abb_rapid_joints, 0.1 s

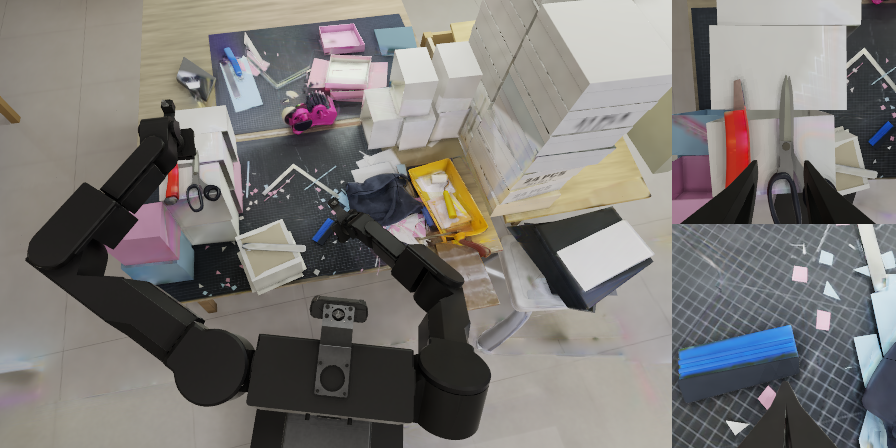R joints -47 8 70 -52 -46 5 40, 540 32 29, 36 40 -84, 75 -66 0, 0. L joints 98 -62 -91 88 89 40 -78, 509 436 411, 33 8 -94, 25 -97 1, 34. Camera -84 -2 1266, 45 3 -89, 10 -99 2
T_ROB_R: MoveAbsJ [-46.5,7.5,70.2,-51.8,-46.4,5.0,39.8], vmax, fine, tool0;
T_ROB_R: g_MoveTo 0.0;
T_ROB_L: MoveAbsJ [98.2,-62.5,-91.3,88.4,89.0,40.4,-77.7], vmax, fine, tool0;
T_ROB_L: g_MoveTo 33.7;

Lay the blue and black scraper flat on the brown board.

T_ROB_R: MoveAbsJ [-46.3,6.8,70.7,-49.3,-46.1,5.8,38.5], vmax, fine, tool0;
T_ROB_L: g_MoveTo 34.8;
